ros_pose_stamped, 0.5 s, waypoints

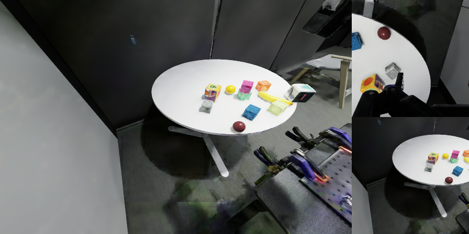R 334 185 396, 21 23 -95, -10 97 21, 88. Camera 222 510 455, 65 -25 -71, -43 -90 -8
pose: {position: {x: 0.3343, y: 0.1853, z: 0.3956}, orientation: {x: -0.040, y: 0.987, z: 0.111, w: 0.110}}
gripper: {position: 0.0882}

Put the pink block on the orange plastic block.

pose: {position: {x: 0.3678, y: 0.1475, z: 0.3607}, orientation: {x: 0.012, y: 0.990, z: 0.101, w: 0.098}}
